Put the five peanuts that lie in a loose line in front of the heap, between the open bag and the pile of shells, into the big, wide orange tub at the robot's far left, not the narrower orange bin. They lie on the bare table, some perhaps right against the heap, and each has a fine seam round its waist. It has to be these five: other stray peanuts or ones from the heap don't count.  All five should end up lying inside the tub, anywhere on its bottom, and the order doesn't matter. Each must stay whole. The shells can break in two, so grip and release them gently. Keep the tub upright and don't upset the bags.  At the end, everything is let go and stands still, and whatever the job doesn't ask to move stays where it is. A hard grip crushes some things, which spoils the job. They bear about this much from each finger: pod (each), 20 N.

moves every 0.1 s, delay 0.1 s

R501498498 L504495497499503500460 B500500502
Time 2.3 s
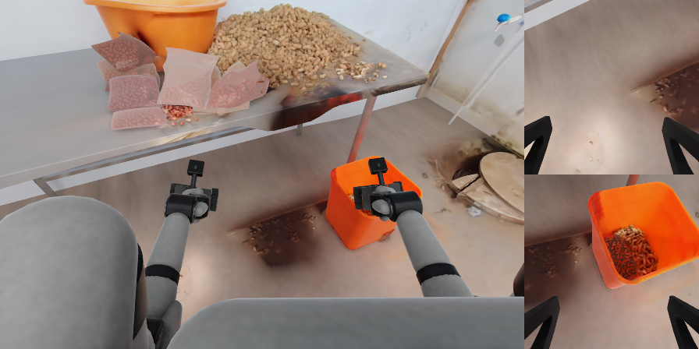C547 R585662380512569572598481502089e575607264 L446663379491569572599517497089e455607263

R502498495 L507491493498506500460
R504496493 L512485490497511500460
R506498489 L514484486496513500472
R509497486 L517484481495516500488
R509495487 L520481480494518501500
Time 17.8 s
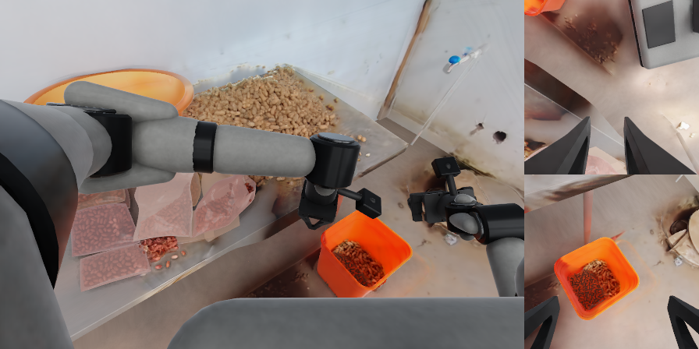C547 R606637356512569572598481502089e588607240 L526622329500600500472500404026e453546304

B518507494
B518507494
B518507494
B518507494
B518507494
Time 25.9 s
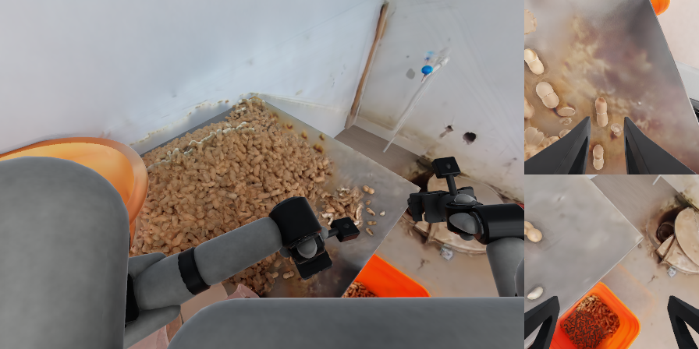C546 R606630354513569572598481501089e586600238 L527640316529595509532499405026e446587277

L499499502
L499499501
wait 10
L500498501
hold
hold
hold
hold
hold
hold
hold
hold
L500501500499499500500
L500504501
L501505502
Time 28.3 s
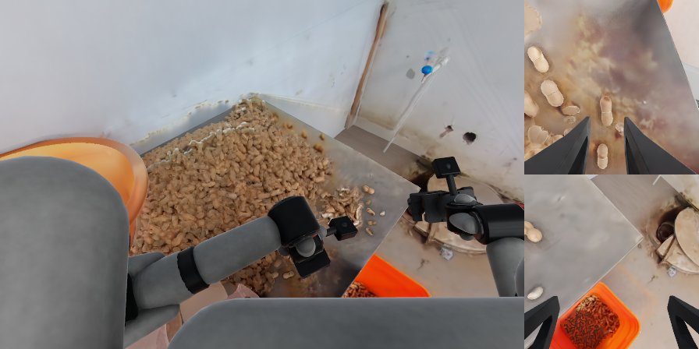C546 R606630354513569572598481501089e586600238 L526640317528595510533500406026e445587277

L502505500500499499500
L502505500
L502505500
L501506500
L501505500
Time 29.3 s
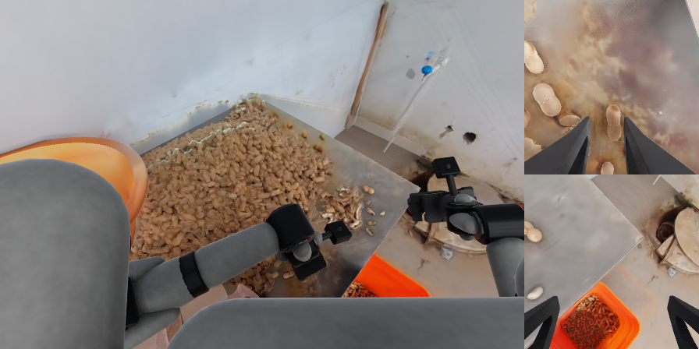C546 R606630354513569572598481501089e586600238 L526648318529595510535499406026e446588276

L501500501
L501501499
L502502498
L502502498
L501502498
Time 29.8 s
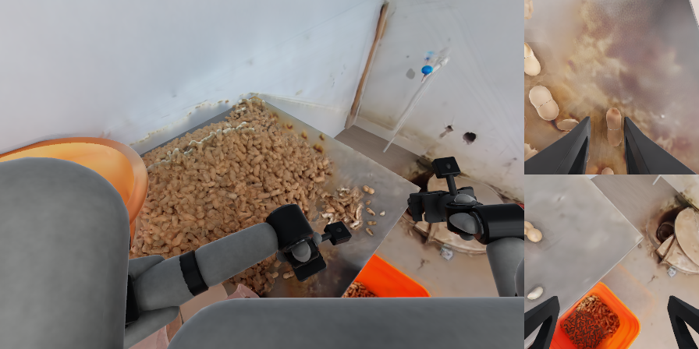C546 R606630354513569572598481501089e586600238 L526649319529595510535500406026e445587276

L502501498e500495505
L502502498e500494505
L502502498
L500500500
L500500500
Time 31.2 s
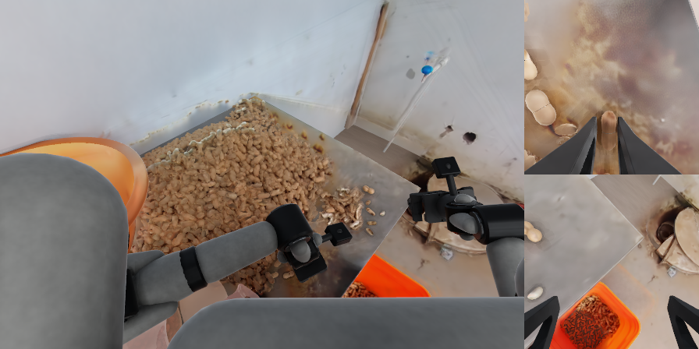C546 R606630354513569572598481501089e586600238 L527649319530595510534500406015e445586278

hold
hold
L498500501
hold
L498500500500500501507
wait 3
L498500500
L498500500
hold
hold
L498488500500502501500
L497476500500505501500
L491454501500509501500
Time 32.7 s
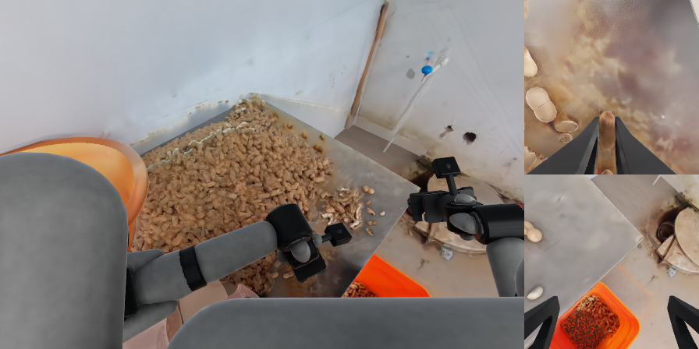C546 R606630354513569572598481501089e586600238 L526648319529595510533500406013e444583279

L487441500499512501500
L474435502500512503500
L464436501500512505500
L454441499500509507500e463415510
L448444500500507507500e464407497
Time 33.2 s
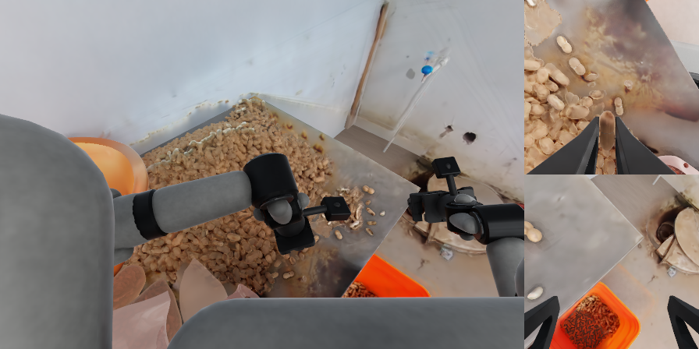C546 R606630354513569572598481501089e586600238 L516620318527596503514499401013e432560287

L442447504501504507500
L439450503501502508500
L436457499500499508500
L435460499500497507500e484426442
L432465499500494507500e491436436
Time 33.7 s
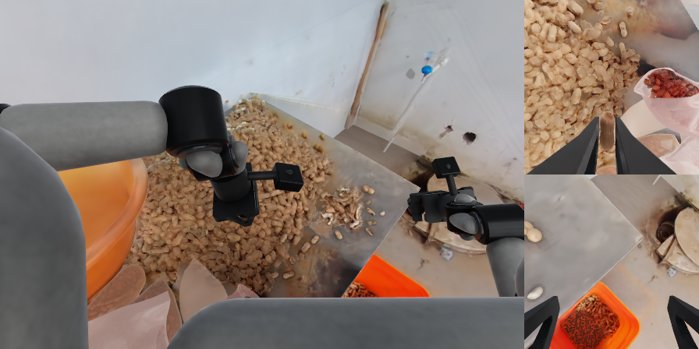C546 R606630354513569572598481501089e586600238 L488597318517599501509499400013e417522274

L431464502501492507500
L429468502501490506500
L428475497499489505500
L427481497498488505500
L427484496498488504500
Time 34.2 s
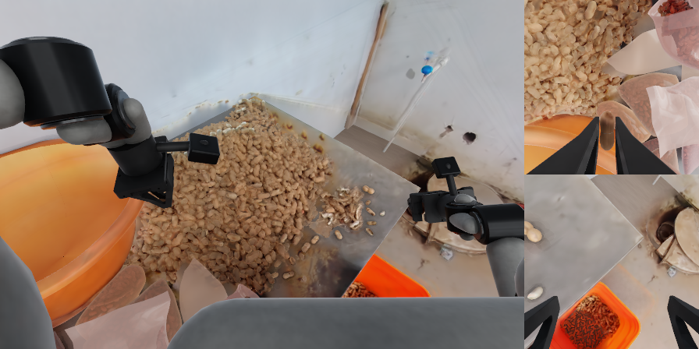C546 R606630354513569572598481501089e586600238 L454583318507600502523500403013e415502245

L428488497499488503500
L428491496499487503500
L428495497499488503500
L429498497498490502500
L429506495498490501500
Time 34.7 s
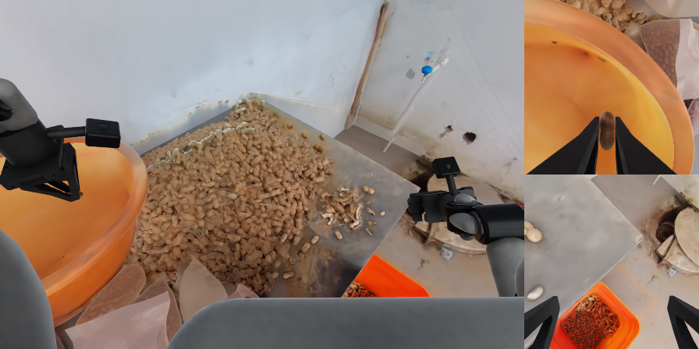C546 R606630354513569572598481501089e586600238 L418579318501600502542501409013e417498233

L431509496498490501500
L434518496498491500500
L436524498499492500500
L445538500499494499500
L452547501499495499500
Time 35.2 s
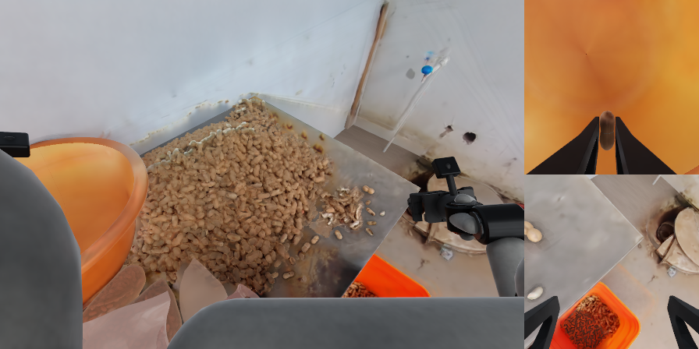C546 R606630354513569572598481501089e586600238 L381585316499600501556501417013e415501238

L465559501499496499500
L475567502499497499500
L488573502
L495576502
L502572502499500498500
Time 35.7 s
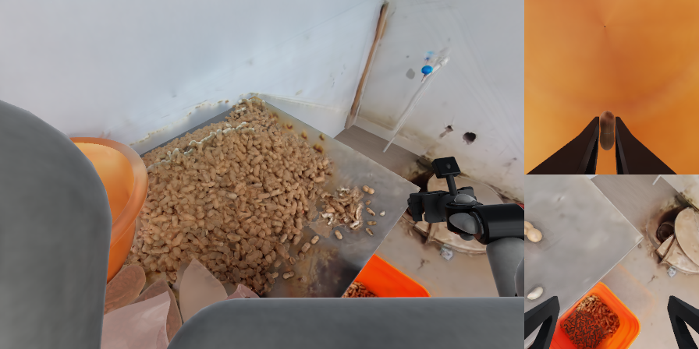C546 R606630354513569572598481501089e586600238 L362614315497600501562502421013e411514255

L504567502
L507555502
L507546501
L506533501
L505524502
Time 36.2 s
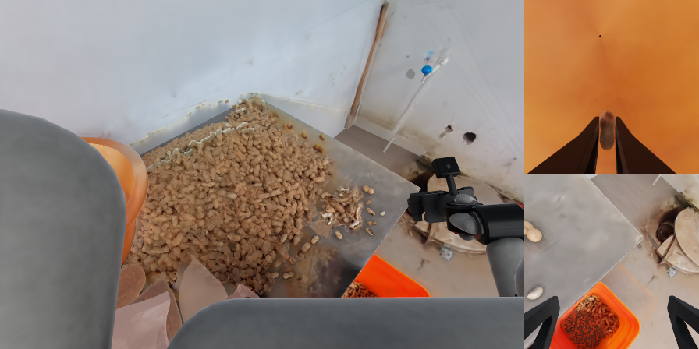C546 R606630354513569572598481501089e586600238 L361641316499600500562501422013e410532265

L505513502500501499514
L505505503500500499514
L504501503500500499510
L503501503
L504501502
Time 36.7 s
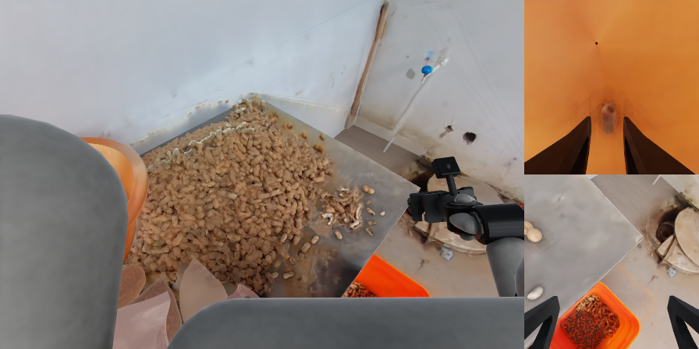C546 R606630354513569572598481501089e586600238 L362645316499600500562501422026e411537267

L505502501
L504502501
L503501501
hold
L500498500
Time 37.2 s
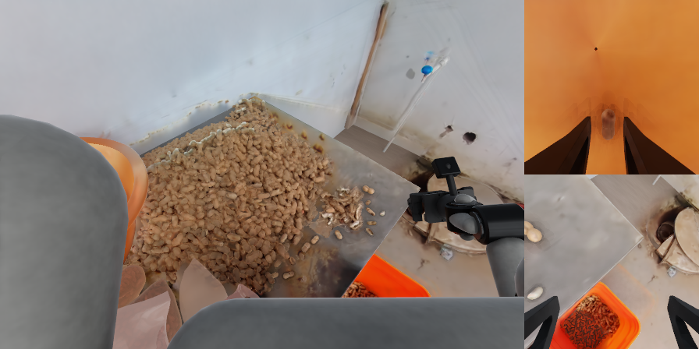C546 R606630354513569572598481501089e586600238 L362646316499600500562500421026e411536267

L499498500
L500498500
L500498500
hold
L499498499
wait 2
L500486499
L499474499
L497452499
L494435500
L496423503502500502500
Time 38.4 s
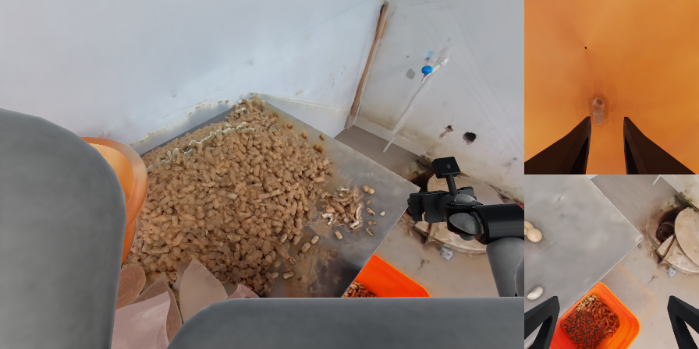C546 R606630354513569572598481501089e586600238 L365636315501600498561498421026e410529263

L500422501
L509423502502503501500
L515424503502505501500
L527432502501509501500
L538439503501512501500
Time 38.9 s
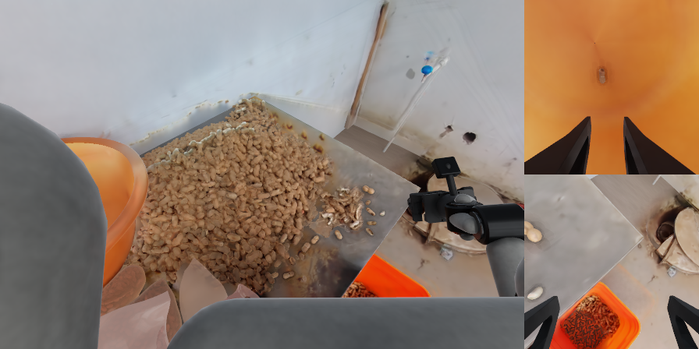C546 R606630354513569572598481501089e586600238 L371601317501600500556499417026e412508249

L552452504501517500500
L557460505501519500500
L563472505500521500500
L565480506500522501500
L568487506501525501500
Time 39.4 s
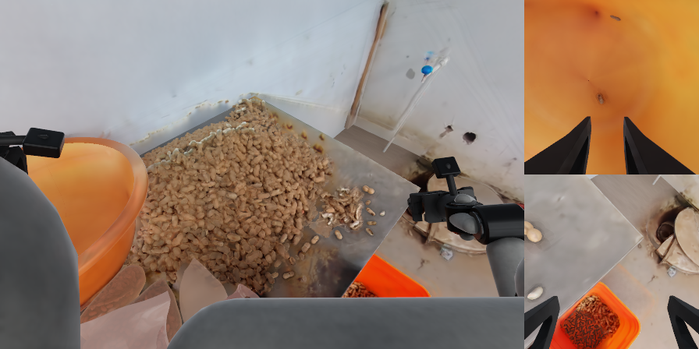C546 R606630354513569572598481501089e586600238 L400581320500600499525499403026e416499236

L568491505501526500500
L569496506500528500500
L570500507500530500500
L573505508500532499500
L569508507499532499500
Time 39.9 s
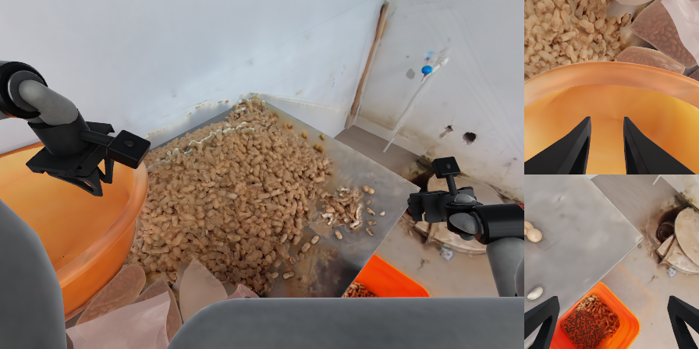C546 R606630354513569572598481501089e586600238 L435579323499600500478500403026e416500238

L565511506499532500500
L564513506500532500500
L562517505499532499500
L561519505499532499500
L559522505499533499500
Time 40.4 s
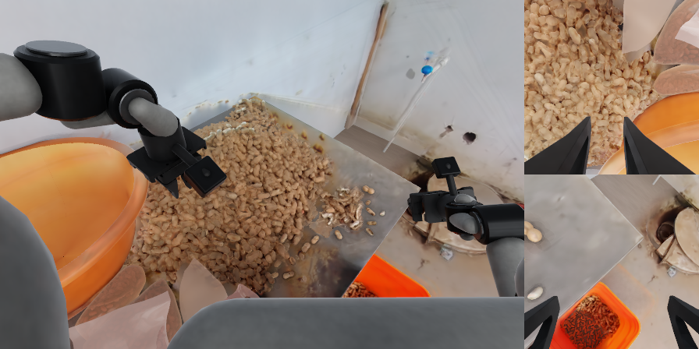C546 R606630354513569572598481501089e586600238 L466586326499600500430499429026e415506256

L557524505499532499500
L555527505499532499500
L555528504500532499500e517541550
L554531504499532499500e523544548
L553535503499532499500
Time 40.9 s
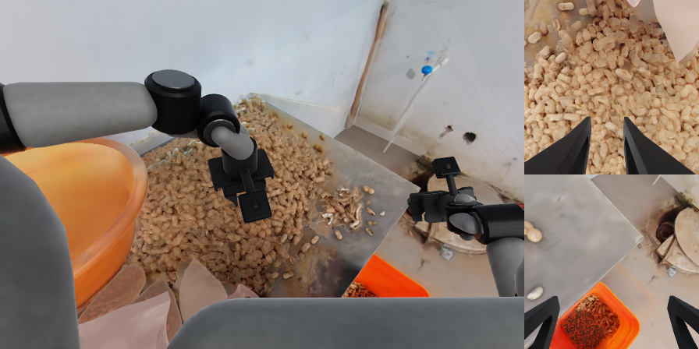C546 R606630354513569572598481501089e586600238 L493599329499600501403499478026e421522280

L552538503499532499500
L552538501499532499500
L549542501499531499500
L547544501499531499500
L541544499498528498500
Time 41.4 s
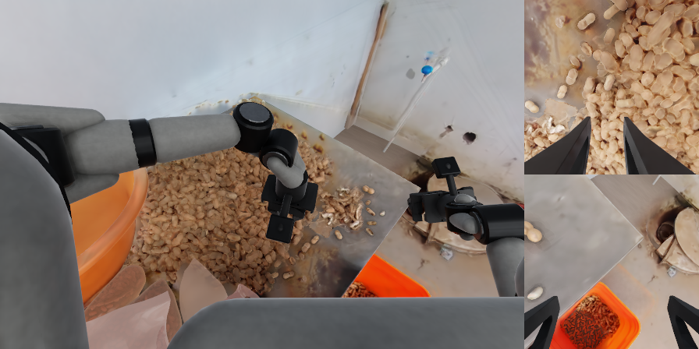C546 R606630354513569572598481501089e586600238 L514619331497600502406497533026e438543298

L536542498498525498500
L525536498498519498500
L519533497498516498500
L512524497498511498500
L508517496498507499500
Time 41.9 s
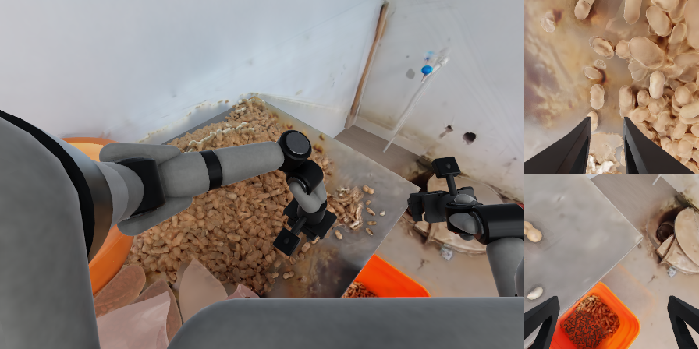C546 R606630354513569572598481501089e586600238 L525639332498600502424497565026e456558303

L505507496498503499500
L503501498
L502498499
L502498498
L502499498
L501499498
L501499499
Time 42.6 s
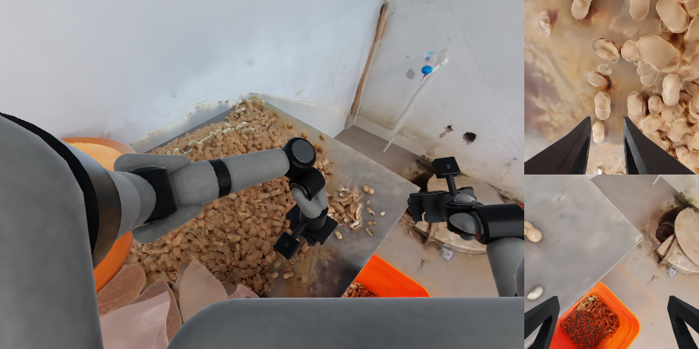C546 R606630354513569572598481501089e586600238 L526643331498600501427498568026e459562302

hold
hold
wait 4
L500502499
L501505499
L501506499
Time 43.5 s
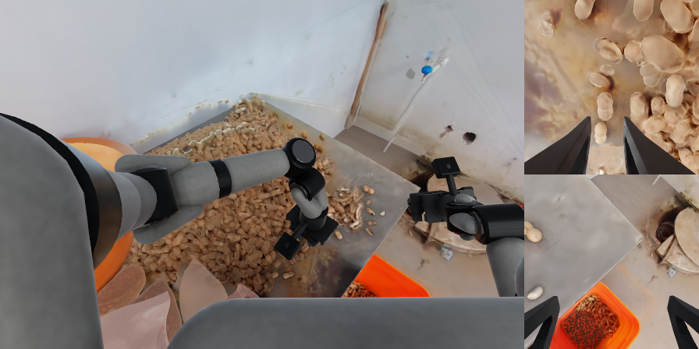C546 R606630354513569572598481501089e586600238 L527643331499600500427499568026e459562302

L501503500
L501503500
L501505500
L500506499
L500506500e501497501
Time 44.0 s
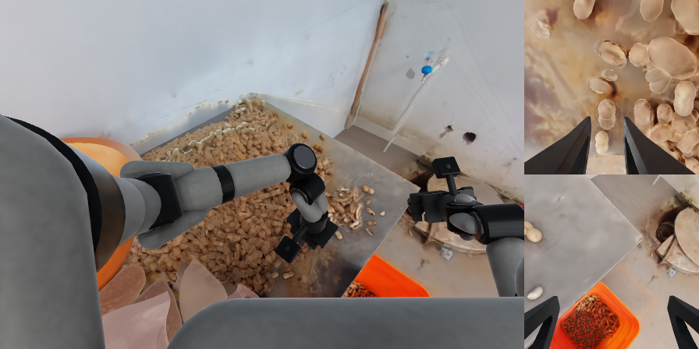C546 R606630354513569572598481501089e586600238 L527646331499600500427499568026e460564302

L500505501e502496501
L500505500
L501503501
L501504501
L500502501501499500495
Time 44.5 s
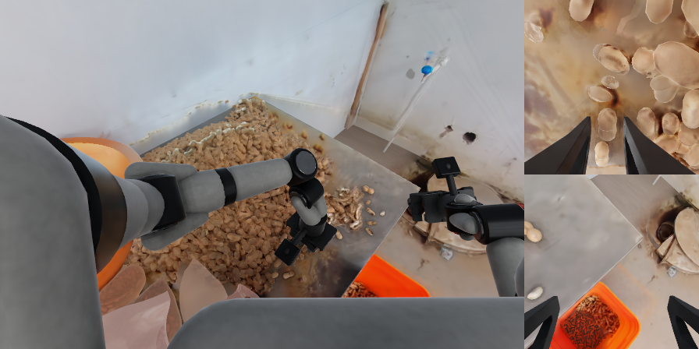C546 R606630354513569572598481501089e586600238 L527649331499600500427499568026e461565302

L500501500501499500495
L500499501501500500492
L499499500500500500492
L499499500500500500493
hold
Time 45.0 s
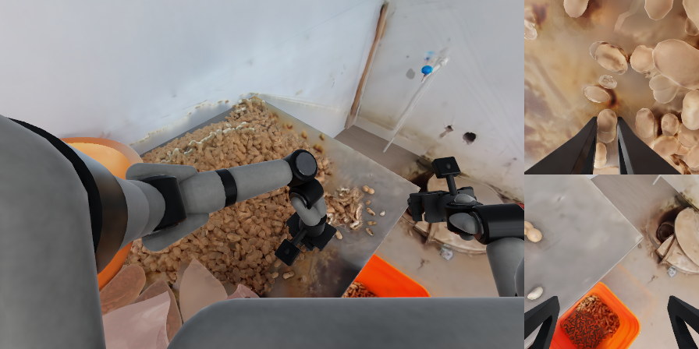C546 R606630354513569572598481501089e586600238 L527650331499600501426499568016e461565302

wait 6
L500487500500497500500
L499475500500494500500
L489457502501487501500
L480444507502481502500
L466438507502476503500
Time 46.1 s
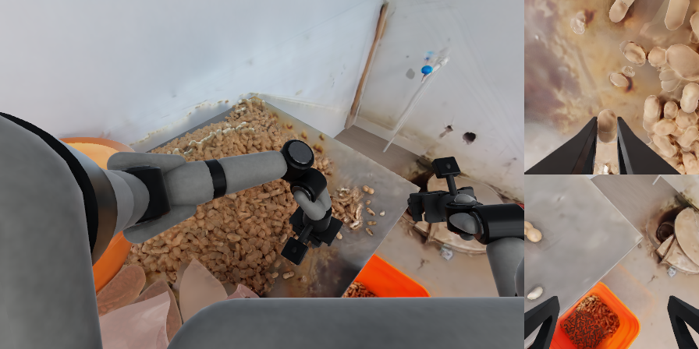C546 R606630354513569572598481501089e586600238 L528638329502600498418503557015e454559301

L458439505501472503500
L450446503501469503500
L447452503501468503500
L445457501500469503500
L444459502500469503500
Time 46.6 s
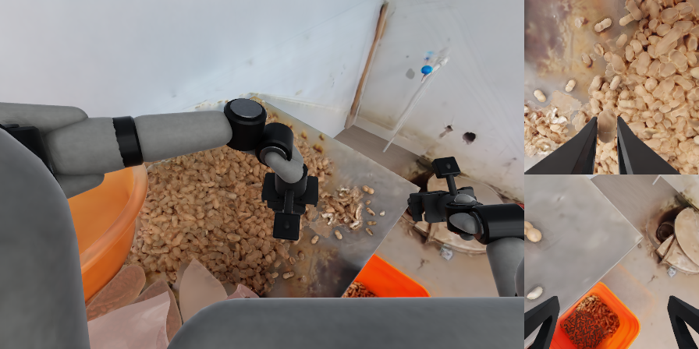C546 R606630354513569572598481501089e586600238 L511610329502600499401502511015e432537293

L443463501500468503500
L443465502501468502500
L442468501501468502500
L443469500501468501500
L442472500501468501500
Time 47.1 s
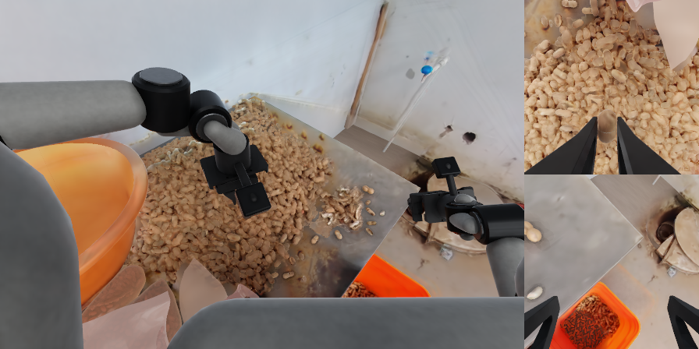C546 R606630354513569572598481501089e586600238 L485594328501600498410500457015e417518273

L441474500501468501500
L440477499500468501500
L440478498500468501500
L438481498500468501500
L436484498501468501500
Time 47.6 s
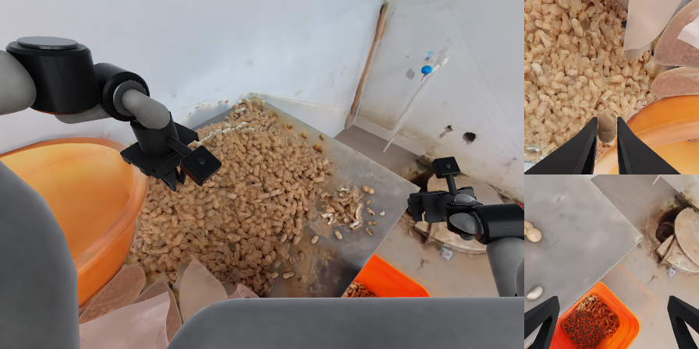C546 R606630354513569572598481501089e586600238 L458583328501600499445500416015e414505252

L432488498500468501500
L432490496500468500500
L429493497500468500500
L427496496500468501500
L427503496500469501500
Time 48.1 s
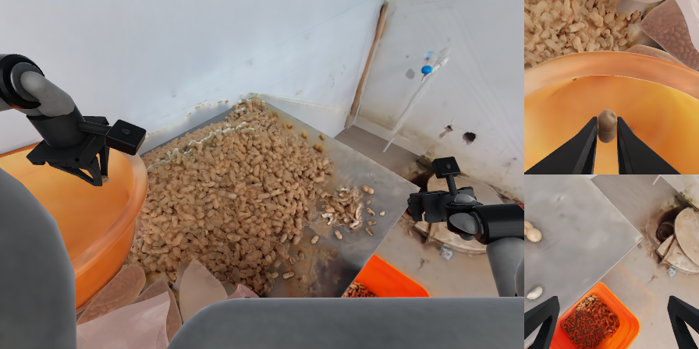C546 R606630354513569572598481501089e586600238 L424579327501600500497500400015e415500241

L429508496500471500500
L431517495500473500500
L433523496500475500500
L443538497499479499500
L452548499499482499500
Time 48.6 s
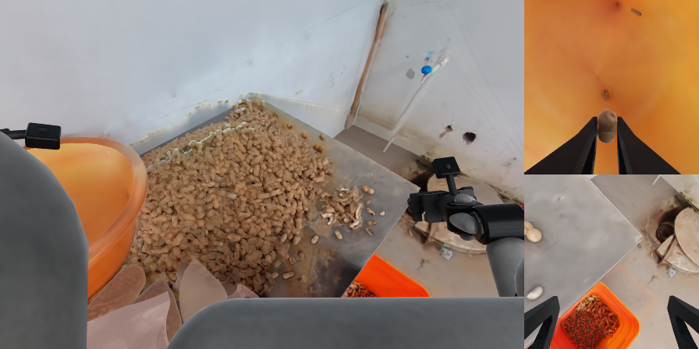C546 R606630354513569572598481501089e586600238 L388586325499600501545501410015e414503244

L468561498499487499500
L477567499499491499500
L488571500499495499500
L494572501500497499500
L500568500
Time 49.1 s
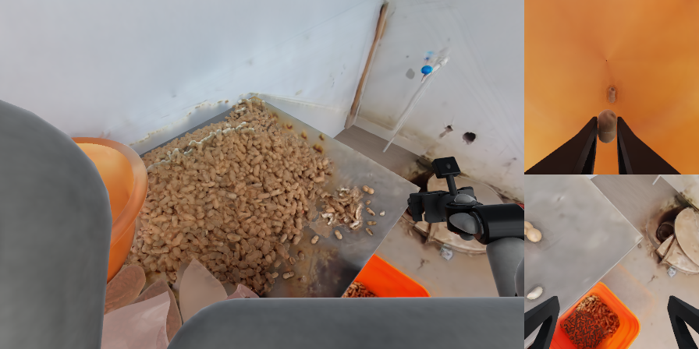C546 R606630354513569572598481501089e586600238 L372617324498600500561501421015e411517258

L501562500
L503551501
L503543501e500534510
L503530501e500526506
L502523497
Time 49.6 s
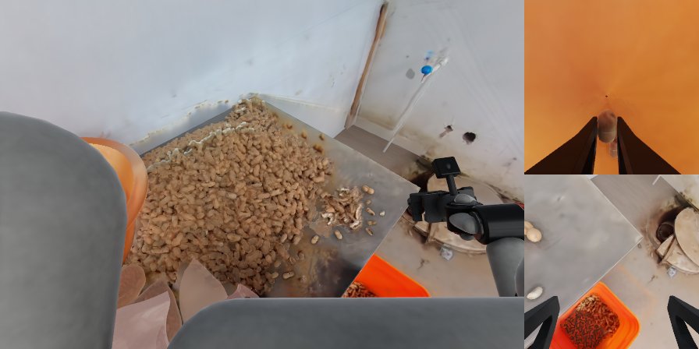C546 R606630354513569572598481501089e586600238 L371642325499600501562501421015e410534267

L501513496498500499511
L501503500499500499511
L501498502500500499508
L501498501
L501498501
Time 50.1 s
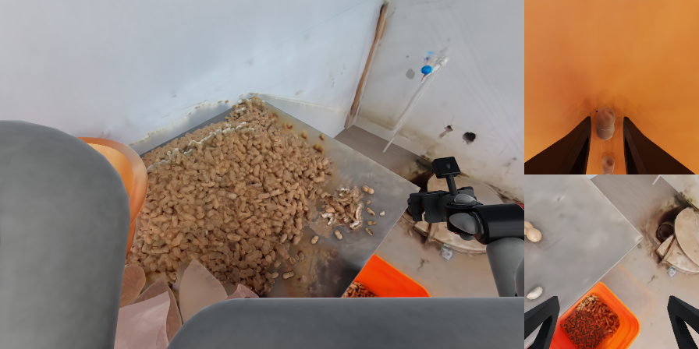C546 R606630354513569572598481501089e586600238 L372648324500600499562500421025e411539268

L501498501
L500498501
hold
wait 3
L500487500
L500475500
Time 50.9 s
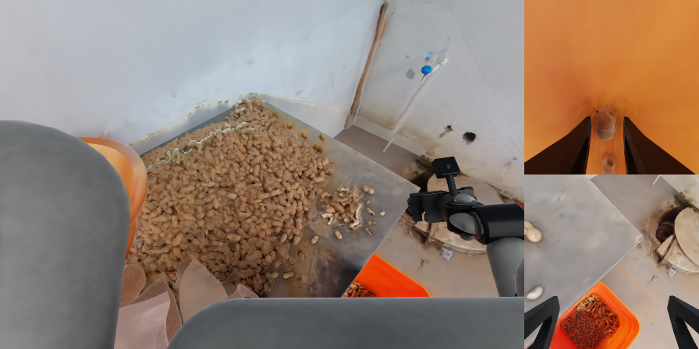C546 R606630354513569572598481501089e586600238 L372648324501600499562499421026e411538267

L499452501
L493437498
L494426499501500502500
L497423499
L506424498501502502500
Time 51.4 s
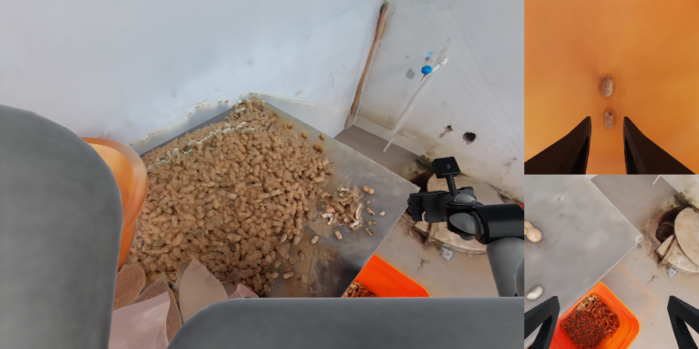C546 R606630354513569572598481501089e586600238 L374623325501600500560499420026e410522260

L511425499501504502500
L523431499500509501500
L531436500500512501500
L545449500500516501500
L553459501501519501500
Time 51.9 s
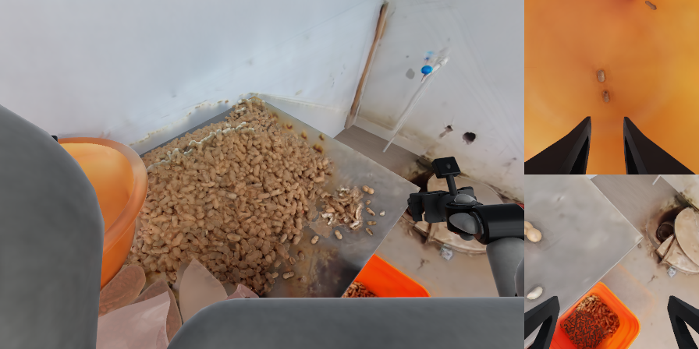C546 R606630354513569572598481501089e586600238 L387590327501600500546500411026e413505247

L561472502500523500500
L564479502500525501500
L568488502500527501500
L569493503500529500500
L568499504500530500500
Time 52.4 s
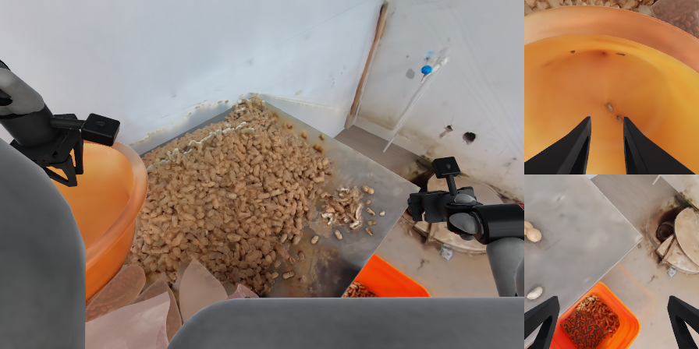C546 R606630354513569572598481501089e586600238 L420579329500600500505500400026e415501242

L571503504499531500500
L570507503499531500500
L567509504500531500500
L565512504500532499500
L564515503499532499500
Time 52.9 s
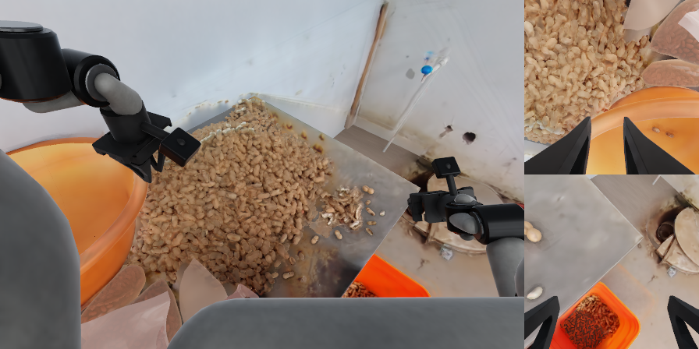C546 R606630354513569572598481501089e586600238 L453581331499600501453501412026e414505252

L562519503499531499500
L563520503499532499500
L561523503499532500500
L559524504500531500500
L558527503499531499500
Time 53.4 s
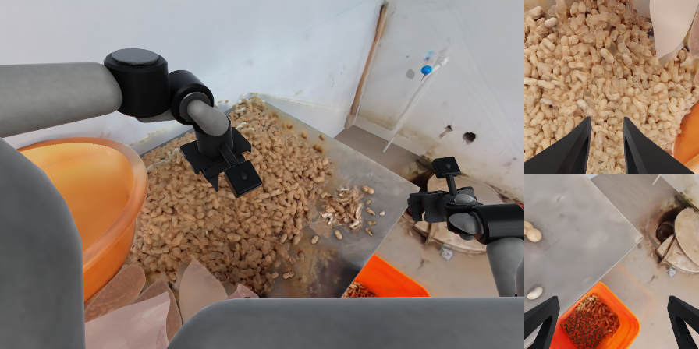C546 R606630354513569572598481501089e586600238 L483591333499600501413499451026e417519273

L557529502499531499500
L555533502499531499500
L555533501499532499500
L553536501499531499500
L553539499499531499500
